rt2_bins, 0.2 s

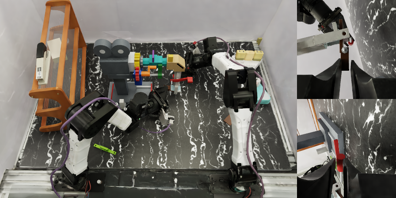R 498 -95 62, 16 86 -48, -5 -47 -88, 13. L 383 -41 85, 58 -79 -20, -2 24 -97, 13. Camera -172 -4 921, 52 4 -85, 2 -100 -4

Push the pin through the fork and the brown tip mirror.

0 126 128 128 128 128 128 255 128 128 128 128 128 128 255
